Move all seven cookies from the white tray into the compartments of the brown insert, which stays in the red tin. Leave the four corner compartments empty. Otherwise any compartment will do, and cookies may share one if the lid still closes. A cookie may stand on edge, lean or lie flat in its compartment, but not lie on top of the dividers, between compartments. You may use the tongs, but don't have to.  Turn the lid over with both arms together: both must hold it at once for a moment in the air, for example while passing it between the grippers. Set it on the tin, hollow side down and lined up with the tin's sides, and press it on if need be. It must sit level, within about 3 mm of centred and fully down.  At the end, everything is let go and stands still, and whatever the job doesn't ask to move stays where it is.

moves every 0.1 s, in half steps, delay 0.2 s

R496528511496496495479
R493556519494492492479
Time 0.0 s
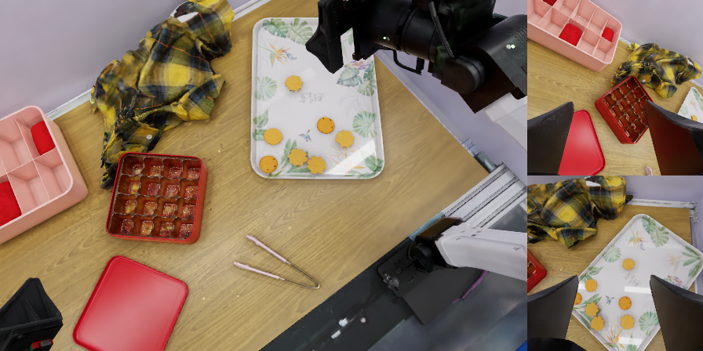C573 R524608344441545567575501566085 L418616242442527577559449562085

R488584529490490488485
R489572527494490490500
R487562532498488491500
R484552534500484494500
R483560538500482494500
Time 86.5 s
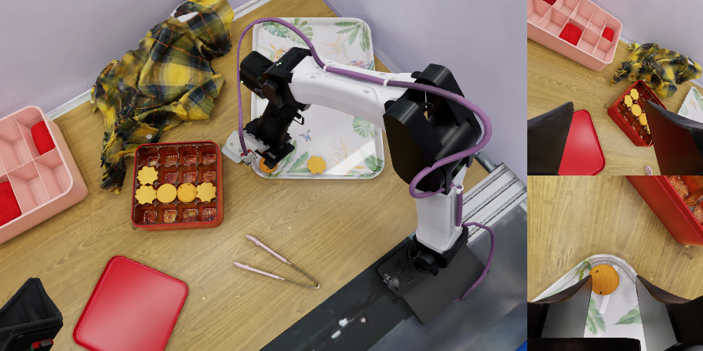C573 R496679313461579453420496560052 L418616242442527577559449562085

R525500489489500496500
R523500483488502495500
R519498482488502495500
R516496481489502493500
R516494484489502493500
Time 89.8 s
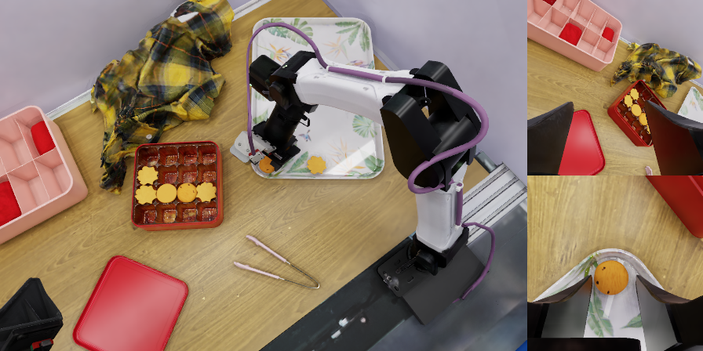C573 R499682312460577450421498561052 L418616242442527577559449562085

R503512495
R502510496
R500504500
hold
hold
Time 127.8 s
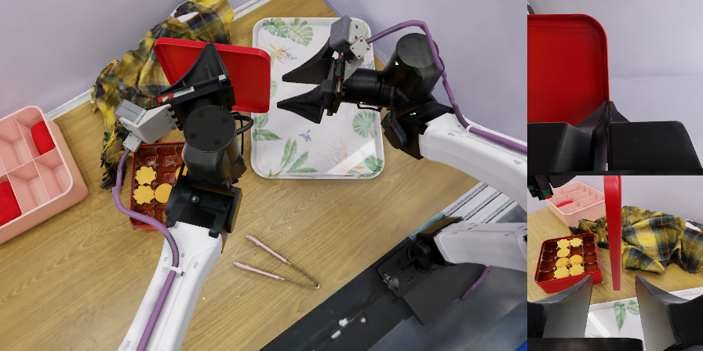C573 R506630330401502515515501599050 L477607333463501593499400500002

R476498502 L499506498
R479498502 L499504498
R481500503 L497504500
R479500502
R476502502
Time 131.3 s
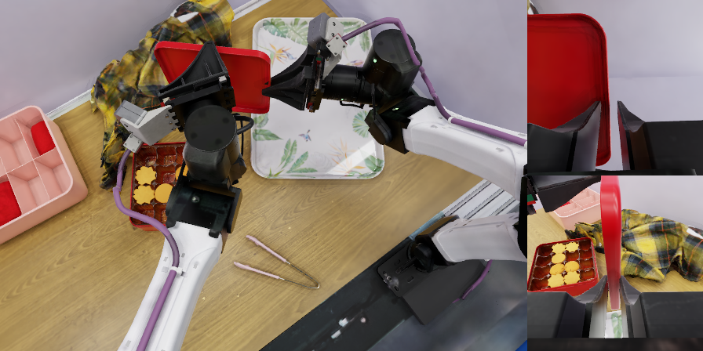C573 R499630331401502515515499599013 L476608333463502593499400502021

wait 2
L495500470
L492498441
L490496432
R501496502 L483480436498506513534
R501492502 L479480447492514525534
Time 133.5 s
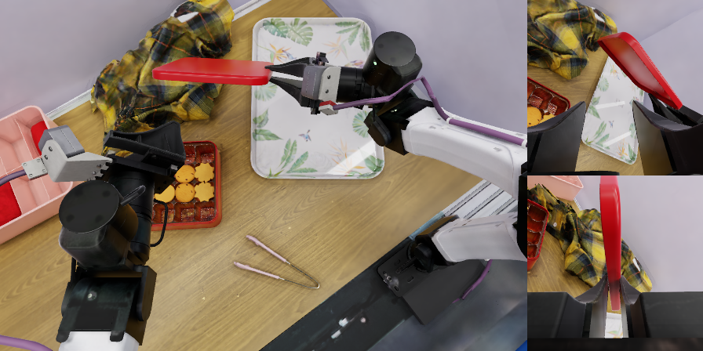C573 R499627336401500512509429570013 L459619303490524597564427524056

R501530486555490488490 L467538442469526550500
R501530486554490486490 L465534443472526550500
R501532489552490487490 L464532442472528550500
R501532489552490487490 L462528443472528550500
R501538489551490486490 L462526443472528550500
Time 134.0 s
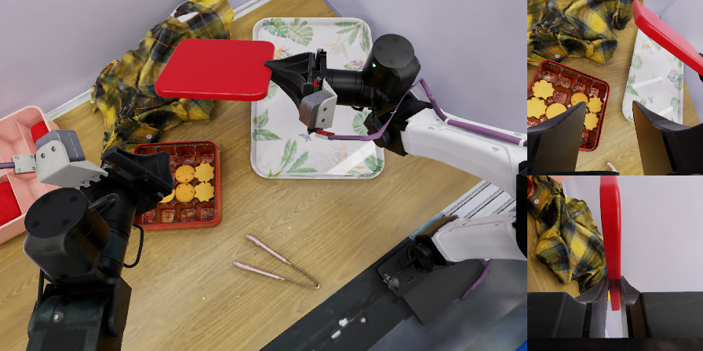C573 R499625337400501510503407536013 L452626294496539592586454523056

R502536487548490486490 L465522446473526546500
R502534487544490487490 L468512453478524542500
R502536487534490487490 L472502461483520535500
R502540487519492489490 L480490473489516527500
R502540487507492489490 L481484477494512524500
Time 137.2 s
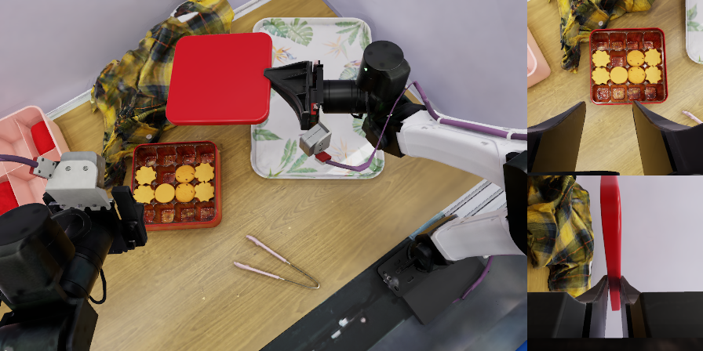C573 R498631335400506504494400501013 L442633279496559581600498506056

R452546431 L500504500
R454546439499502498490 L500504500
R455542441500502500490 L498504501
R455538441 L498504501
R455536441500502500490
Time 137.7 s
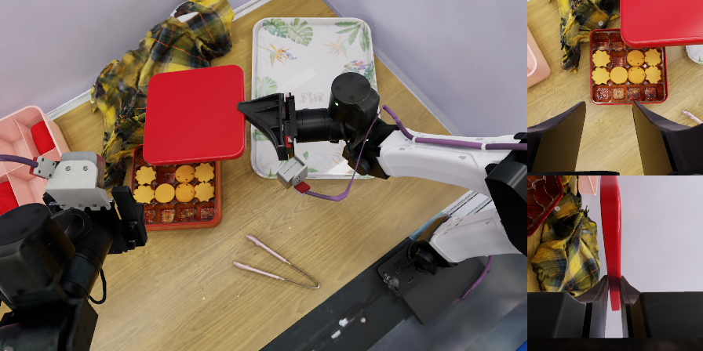C573 R486636320400508495492400500013 L442633279496559581600498506056

R457538442
R456540445500504503490
R463542453500504503490
R477530470498506504490
R487526482498508504490
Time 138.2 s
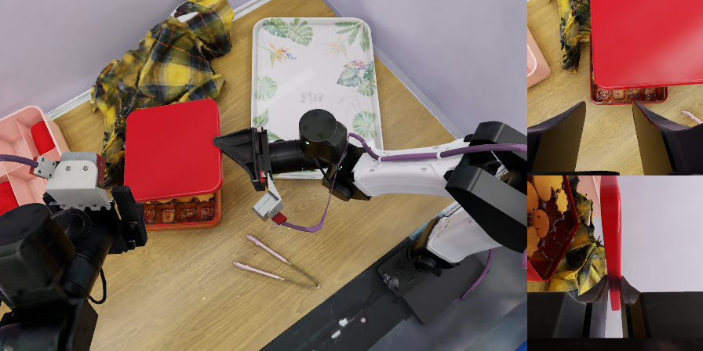C573 R474646305401511490489401499013 L442633279496559581600498506056

R491520489500508506490
R492526488500506506490
R494528487498506504490
R497520490498506507490
R499510490498506507490
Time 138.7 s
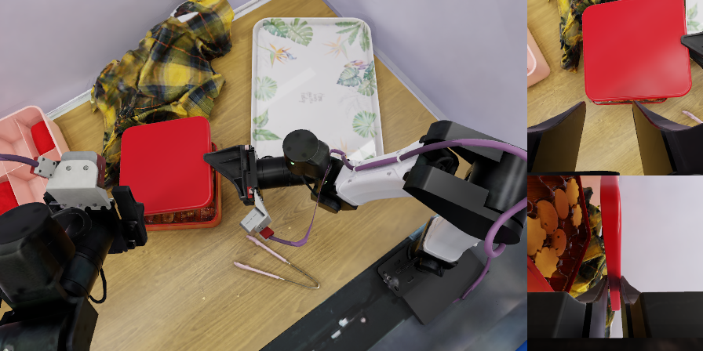C573 R470652302401512491488401498013 L442633280496559581600498506056

R499506490498504507490
R501506492498504507490
R499508490498504507490
R499508490497504505490
R504502492497504505490
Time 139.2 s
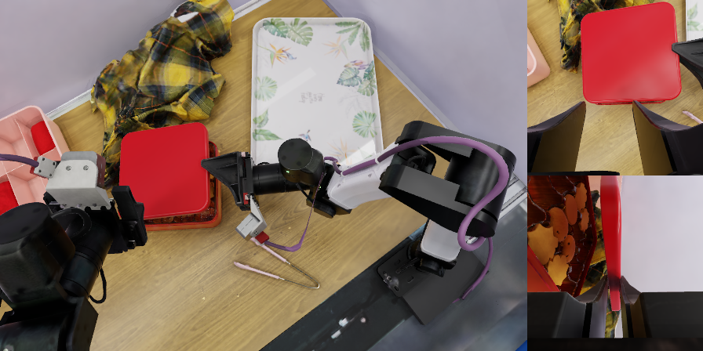C573 R469656301401511492489401498013 L442633280496559581600498506056

R505494493498504507490
R506490498498504507490
R506492498498504504490
R507494496
R507496496
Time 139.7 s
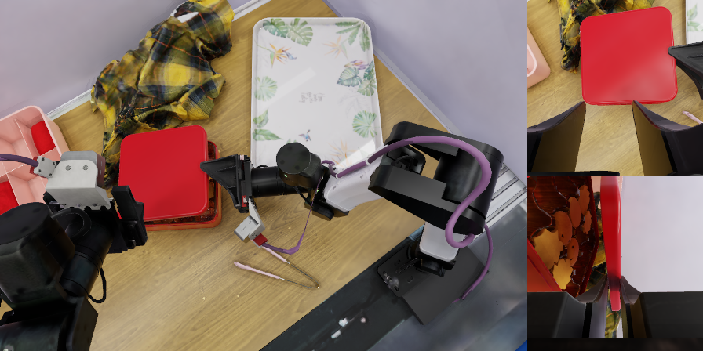C573 R468657300401511492489401498013 L442633280496559581600498506056

R507496496
R505494496
R502492499
R500492500
R502494499
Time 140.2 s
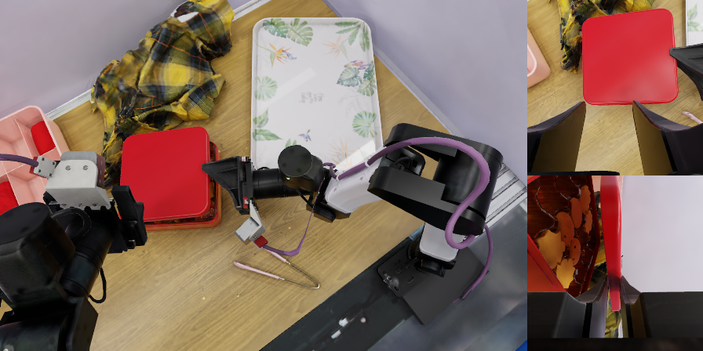C573 R469658300401510494490401499013 L442633280496559581600498506056

R502496499
R502496499
R500494500
R500494500
R500494500
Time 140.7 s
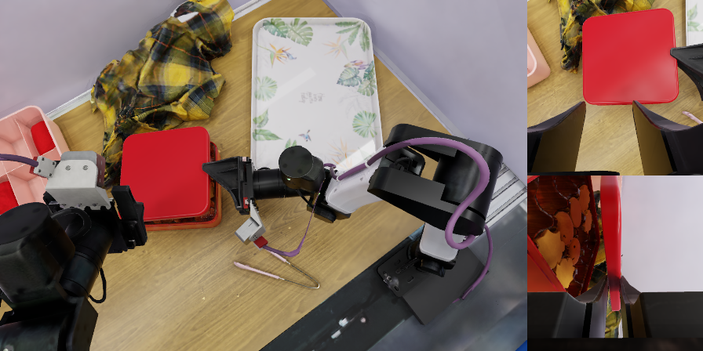C573 R469657300401510494490400500013 L442633280496559581600498506056

R500494500
R500494500
R500494500
hold
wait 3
R498504501
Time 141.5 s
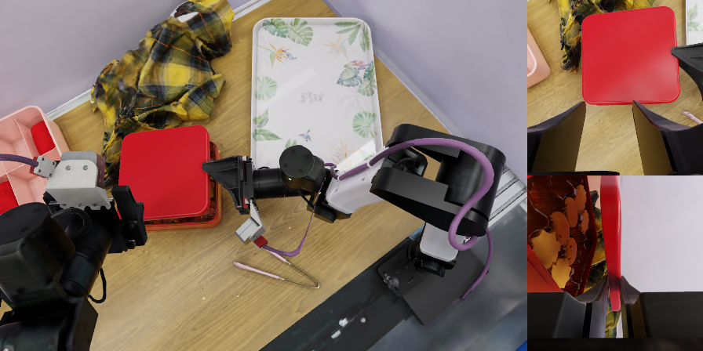C573 R469656300401509494491400499013 L442633280496559581600498506056

R502514499
R503522495
R505532490
R507540489499502498490
R505542490
R503534495
R502520499
R500522500
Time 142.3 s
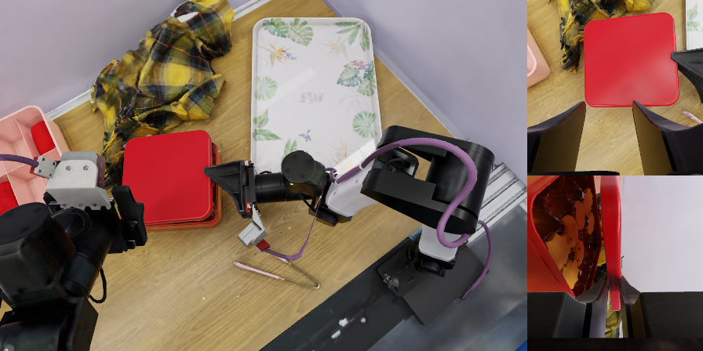C573 R470659298401509494491400499013 L442633280496559581600498506056

R502530499
R502536499
R502532499
R500530497
R502528499
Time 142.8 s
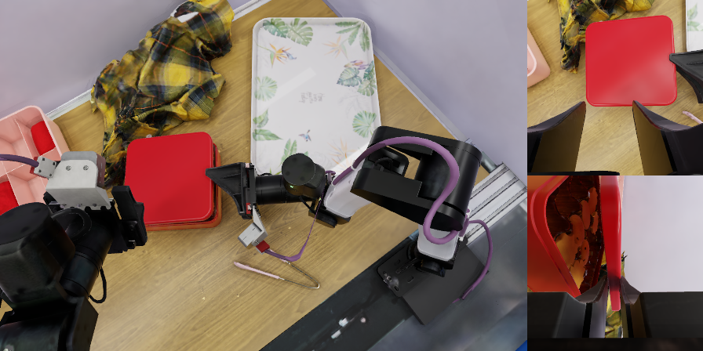C573 R470662298401509495491400499013 L442633280496559581600498506056

R500524497
R500516497
R500512497
R500512500
R500514500
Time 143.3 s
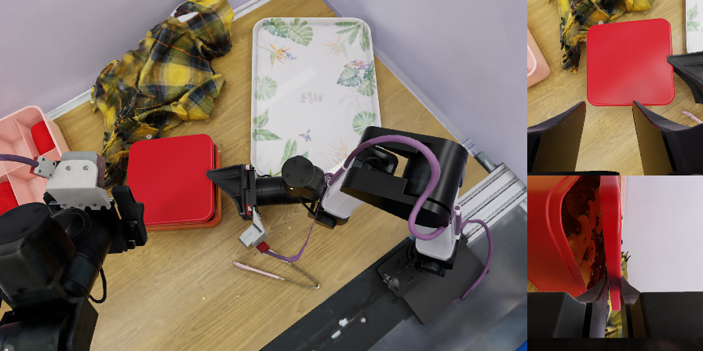C573 R470664298401509495491400499013 L442633280496559581600498506056

R500514500
R500510500
hold
hold
hold
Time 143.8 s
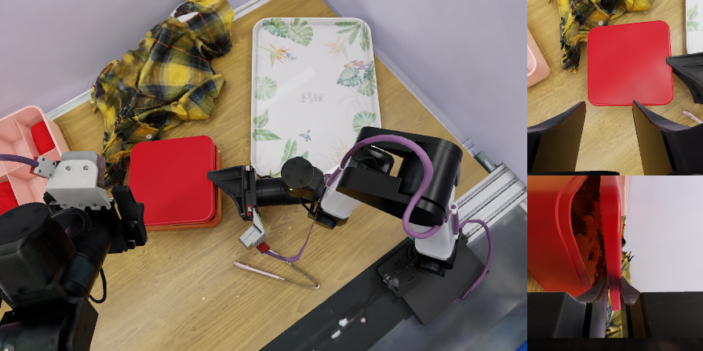C573 R470665298401510495490400500013 L442633280496559581600498506056

R506502500503500503490
R511504501504498505490
R511504501504498505490
R510502502
R506498500503498503514
R506498500501498502508
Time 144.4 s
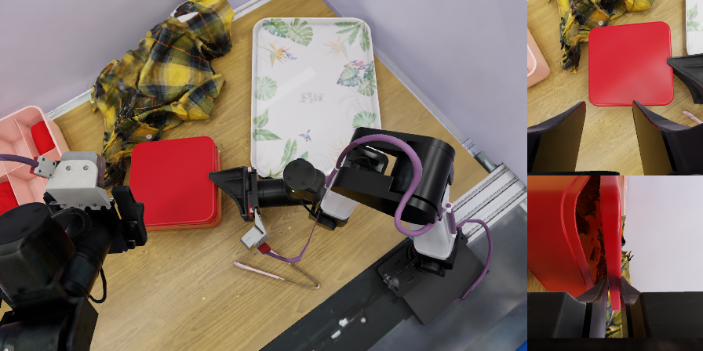C573 R471666298400508495492400499013 L442633280496559581600498506056

R506500500501498502507
R506504500
R506508500
R504506502
R501506502
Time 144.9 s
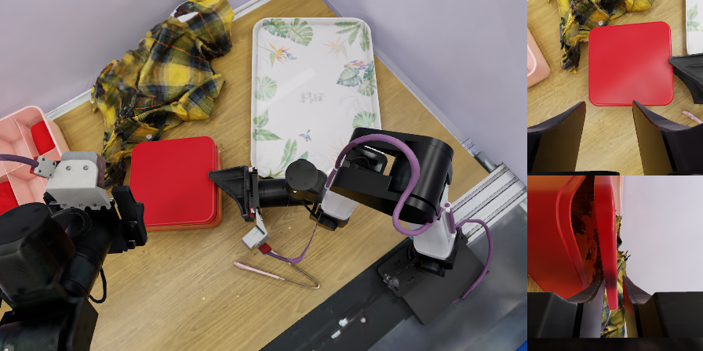C573 R471665298400506494494400498021 L442633280496559581600498506056

R501510502500500494500
R502518499502500490500
R511516501501500489500
R520514502501500486500
R531508503501500489500
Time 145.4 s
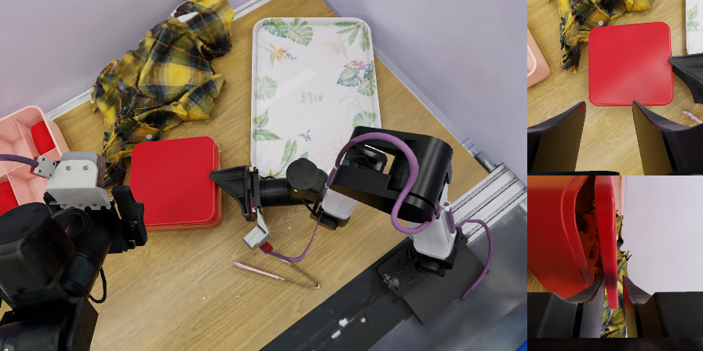C573 R472666298400507494493400498021 L442633280496559581600498506056

R534494503502500493500
R552464503502500490519
R568436503502500487519
R551436501504498489514
R527462498502496490500
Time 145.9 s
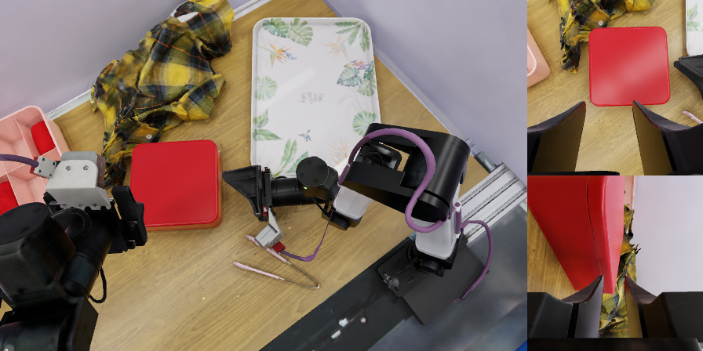C573 R481665299401514496486401499039 L442633280496559581600498506056

R506522492497496484500
R502554490492496478500
R502540493494498484500
R500530494495498488500
R500522494495498491500
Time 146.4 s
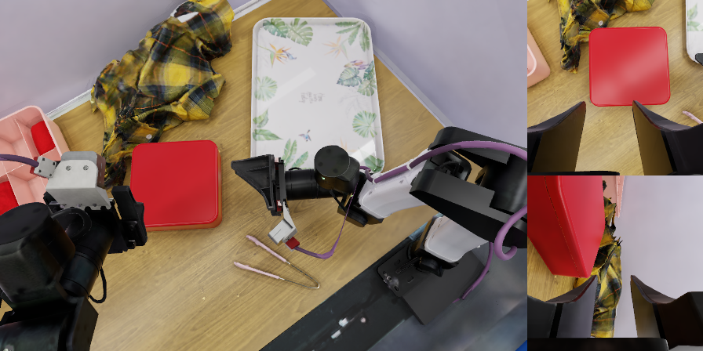C573 R484657300401513495487401496039 L442633280496559581600498506056

R499514496498498494500
R499506498
R499500498
R497496500
R497494500
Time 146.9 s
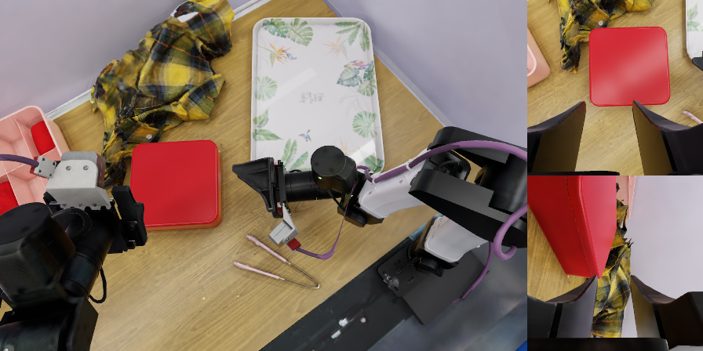C573 R485661299402518494482402498039 L442633280496559581600498506056

R497492503
R497492503
R498494501
R497494500
R497494503
R498494501
R497494503
R498494501
R498494501
R498494501
R498494501
R498496501
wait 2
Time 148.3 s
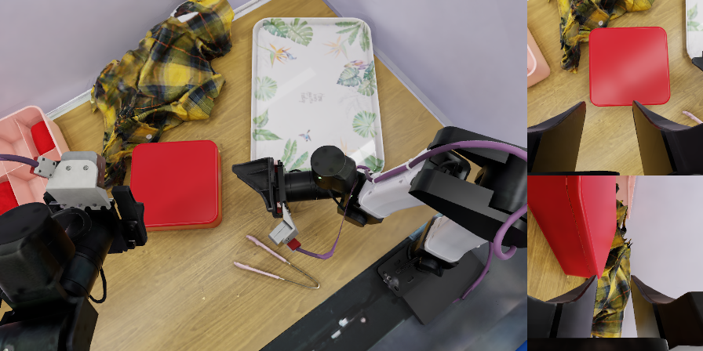C573 R484660299402518494482402498039 L442633280496559581600498506056

hold
hold
hold
hold
hold
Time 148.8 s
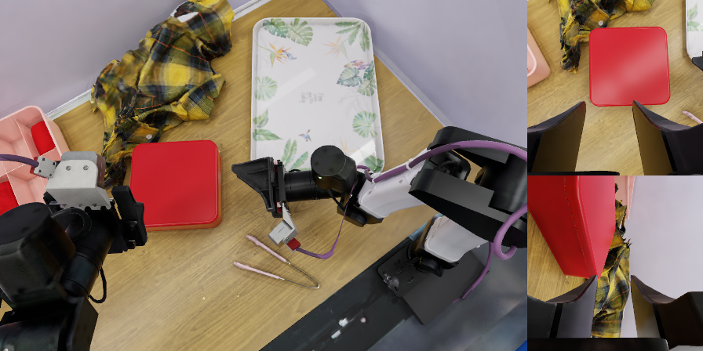C573 R484660299402517494483402498039 L442633280496559581600498506056

done
